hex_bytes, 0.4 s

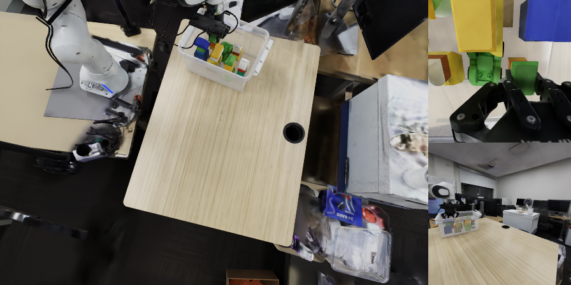R 1 809 654, 0 100 -1, -91 0 42, 32. Camera 876, 0 98 22, 100 0 0

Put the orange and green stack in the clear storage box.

7F17EF80D8097F9809FFE
